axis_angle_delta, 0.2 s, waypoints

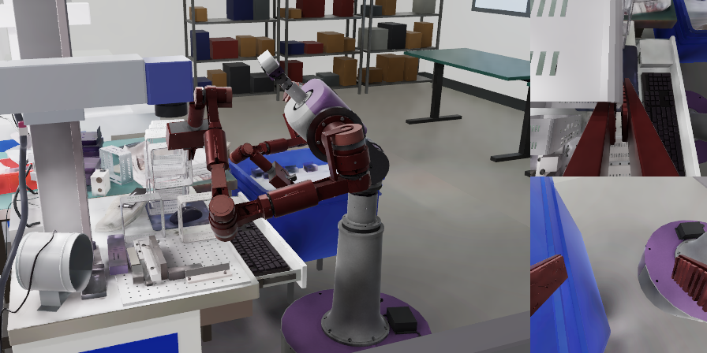R 158 -411 -83, -73 2 -69, 7 100 -4, 92. L 582 24 244, 13 -60 -79, -97 -24 2, 3. Base. Camera 503 1870 841, -8 -94 -34, -100 9 0

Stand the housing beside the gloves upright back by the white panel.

right position: 0.0 0.0 0.0
left position: 3.4 -0.4 -2.9; rotation: 0.11 0.26 -0.96 0.2; gripper: 0.0
base: 0.0 0.0 -0.1
